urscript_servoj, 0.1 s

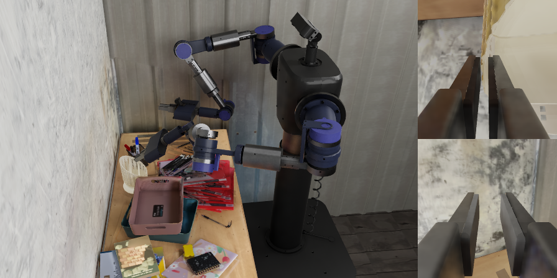R joints -9 79 111 114 25 -126 2, 525 -337 273, 94 -34 0, -34 -94 -8, 15. L joints 2 97 34 -64 -42 54 68, 647 -110 143, 74 -20 -64, 20 98 -7, 5. Camera 492 1497 1333, -9 -82 -56, -99 10 0
servoj([-0.1558, 1.3746, 1.9328, 1.9836, 0.4369, -2.2018, 0.0392]) # right
rq_move(214) # right
servoj([0.0379, 1.6944, 0.5908, -1.1220, -0.7397, 0.9461, 1.1952]) # left
rq_move(240) # left

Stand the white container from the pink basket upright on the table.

rq_move(219) # right
servoj([0.0324, 1.7196, 0.6527, -1.0883, -0.7372, 0.9043, 1.2526]) # left
rq_move(255) # left
